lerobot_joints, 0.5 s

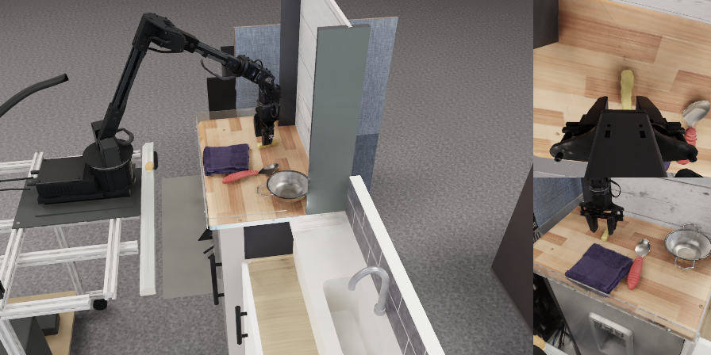R joints 18 29 5 2 56 4, 346 109 29, -4 -1 -100, 21 -98 0, 32. Camera 187 -945 770, 12 76 -63, 99 -16 0
{"j1.pos": 17.7, "j2.pos": 28.6, "j3.pos": 5.5, "j4.pos": 2.5, "j5.pos": 55.6, "j6.pos": 4.4, "grip.pos": 61}

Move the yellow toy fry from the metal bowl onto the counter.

{"j1.pos": 18.9, "j2.pos": 17.8, "j3.pos": 4.8, "j4.pos": 1.8, "j5.pos": 65.8, "j6.pos": 5.9, "grip.pos": 100}
